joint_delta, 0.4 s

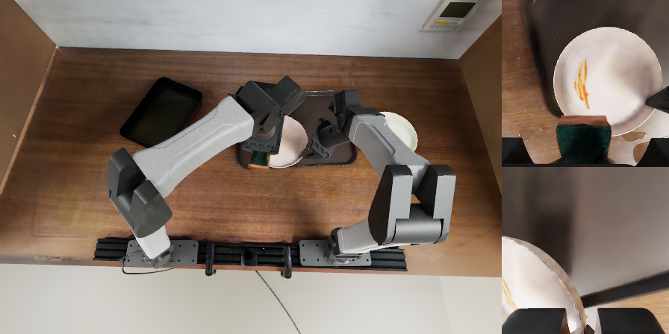R joints 0 92 58 -43 -21 33, 278 -162 84, 20 36 -91, -47 -78 -41, 2. L joints -48 106 99 -68 -10 -37, 250 -33 176, 30 -8 -95, -18 -98 3, 39. Camera -31 1 808, 35 -1 -94, 0 -100 1

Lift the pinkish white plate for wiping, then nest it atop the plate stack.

R500484500500485503498 L500500500500500500497
